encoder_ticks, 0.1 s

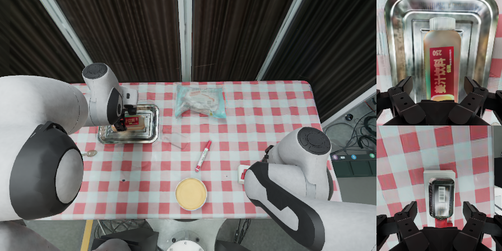R joints 8 -9 -5 -162 -1 152 50, 364 -227 112, -2 1 -100, -100 2 2, 72. L joints 2 21 7 -132 -4 153 47, 514 336 47, -2 1 -100, -98 -18 1, 82. Camera 182 8 884, 38 7 -92, 15 -99 -1
2143,1946,1988,209,2039,3774,2615,72,2065,2292,2128,543,2000,3787,2580,82

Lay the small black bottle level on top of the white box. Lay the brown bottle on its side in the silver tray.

2133,1853,1996,212,2024,3686,2626,72,2053,2184,2137,519,2018,3708,2554,82
